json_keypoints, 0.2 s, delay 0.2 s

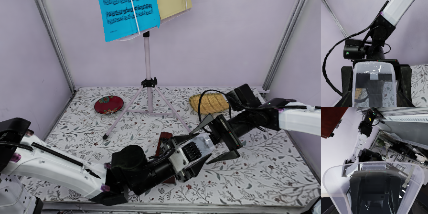R 146 -90 238, -45 87 -19, -73 -48 -48, 85. L 125 -81 267, 48 -87 15, -74 -49 -47, 55. Camera -177 10 653, 76 3 -65, 3 -100 -1
{"right": {"points": [200.0, -194.6, 261.2, 184.3, -64.7, 263.2, 107.4, -115.3, 213.5]}, "left": {"points": [67.7, 23.2, 249.6, 97.7, -98.8, 249.7, 152.8, -62.3, 284.9]}}

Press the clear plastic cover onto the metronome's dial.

{"right": {"points": [217.1, -211.3, 284.1, 199.3, -82.2, 269.7, 128.3, -141.1, 217.9]}, "left": {"points": [65.7, 24.7, 250.1, 97.8, -96.3, 252.1, 150.4, -60.6, 285.1]}}
